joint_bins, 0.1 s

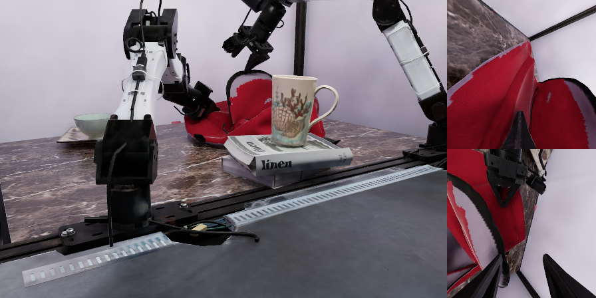R joints 39 121 123 -53 12 -75, 466 -107 225, 61 19 -77, 74 21 64, 63. L joints -32 143 107 8 38 -50, 493 -32 86, 26 -90 -36, -26 -43 87, 0. Camera -552 563 269, 83 -49 -25, -51 -86 -1

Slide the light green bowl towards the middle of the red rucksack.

128 127 129 116 127 130 175 128 128 128 128 128 128 0
